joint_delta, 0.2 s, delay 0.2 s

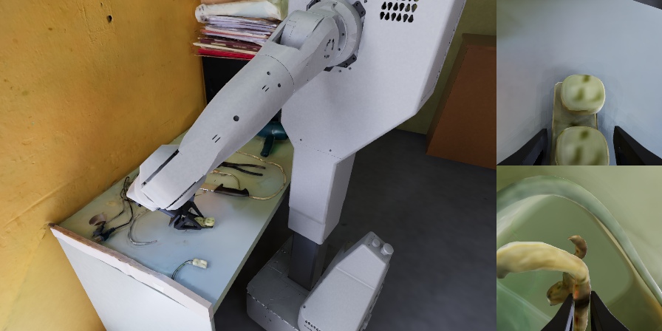R joints -42 -82 88 113 97 49 17, 329 -409 52, 0 -1 -100, -45 89 -1, 13. L joints 6 68 -47 -87 11 -49 86, 242 398 18, -61 -49 -62, -63 77 2, 50. Camera -353 864 770, 52 -64 -57, -78 -63 0

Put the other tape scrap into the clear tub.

R506515505482508491495514 L503505503497487501484450
